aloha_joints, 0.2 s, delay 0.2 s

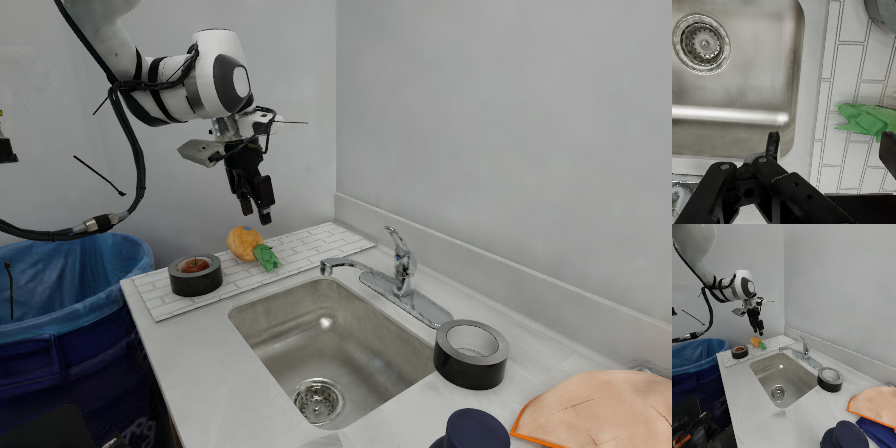R joints 9 22 23 -109 -19 134 47, 574 305 174, 13 -3 -99, 10 100 -2, 74. Camera 165 -341 455, 65 66 -37, 71 -70 -1
[0.148, 0.378, 0.394, -1.903, -0.326, 2.332, 0.826, 0.84]

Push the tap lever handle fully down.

[0.074, 0.320, 0.384, -1.916, -0.285, 2.333, 0.718, 0.83]
